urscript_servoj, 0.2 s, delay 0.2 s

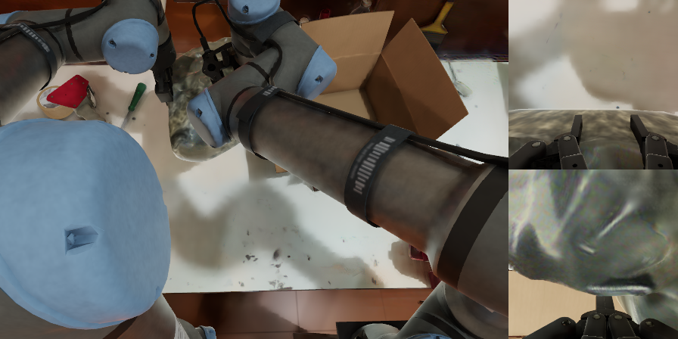R joints -50 -104 -104 -53 81 -70, 565 -15 296, 22 -3 -97, 92 33 20, 1. L joints -84 -106 -100 -65 90 -91, 579 185 284, 0 0 -100, 99 10 0, 45. Camera 72 8 908, 44 -3 -90, -2 -100 2
servoj([-0.8671, -1.8218, -1.8105, -0.9309, 1.4117, -1.2294]) # right
rq_move(252) # right
servoj([-1.4707, -1.8442, -1.7438, -1.1287, 1.5716, -1.5847]) # left
rq_move(124) # left

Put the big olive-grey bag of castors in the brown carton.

servoj([-0.8988, -1.7991, -1.8285, -0.9155, 1.4230, -1.2812]) # right
rq_move(253) # right
servoj([-1.5204, -1.8494, -1.7189, -1.1502, 1.5702, -1.6432]) # left
rq_move(122) # left
